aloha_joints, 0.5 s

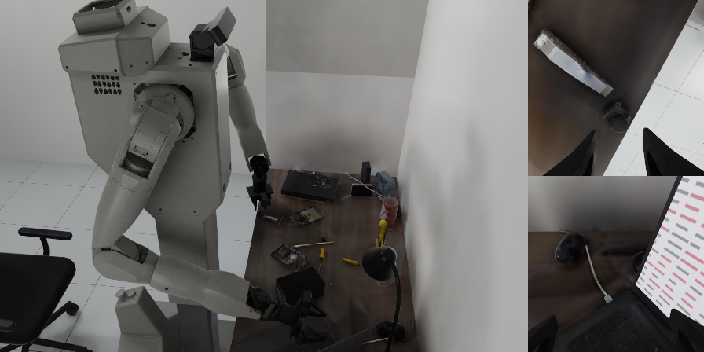R joints 26 -3 -1 97 -4 -1 0, 452 -246 115, 94 -1 -35, -1 -100 0, 89. L joints 14 76 -81 -105 20 35 12, 193 416 37, 0 1 -100, -94 -35 0, 36. Torso joints -114. Base. Camera 375 -1240 1334, -8 82 -56, 100 10 0
[0.241, 1.333, -1.411, -1.827, 0.344, 0.609, 0.204, 0.40, 0.462, -0.058, -0.012, 1.691, -0.064, -0.015, -0.003, 0.99, -0.114, 0.000, 0.000, 0.000]

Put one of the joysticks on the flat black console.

[0.236, 1.309, -1.414, -1.794, 0.347, 0.600, 0.198, 0.41, 0.462, -0.058, -0.012, 1.691, -0.064, -0.015, -0.003, 0.99, -0.114, 0.000, 0.000, 0.000]
